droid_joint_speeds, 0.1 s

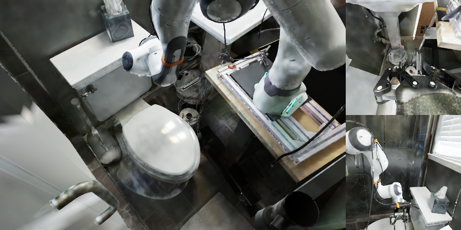R joints -18 45 -24 -121 -27 131 -28, 215 -385 353, -71 -18 -68, -23 97 -1, 75. Camera 601 274 1161, -26 -46 -85, -87 48 0

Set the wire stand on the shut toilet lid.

[-0.02, 0.04, 0.04, -0.10, 0.03, 0.15, 0.10, 0.18]
